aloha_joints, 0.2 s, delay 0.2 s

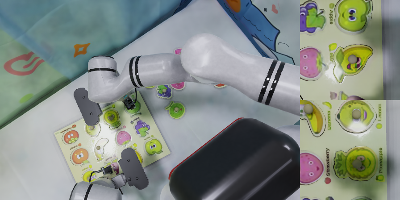R joints 96 123 -150 -24 -90 -72 153, 327 8 24, -1 -9 -100, 98 -18 1, 23. L joints -6 -109 125 124 154 109 -130, 151 185 25, 0 -1 -100, -98 20 0, 30. Camera 164 45 864, 14 -10 -99, -61 -80 0
[-0.108, -1.905, 2.187, 2.159, 2.696, 1.908, -2.267, 0.47, 1.668, 2.142, -2.622, -0.422, -1.565, -1.265, 2.676, 0.37]

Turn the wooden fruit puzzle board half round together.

[-0.164, -1.747, 2.000, 2.231, 2.459, 1.955, -2.254, 0.50, 1.504, 1.790, -2.659, -1.037, -1.607, -1.257, 2.912, 0.78]
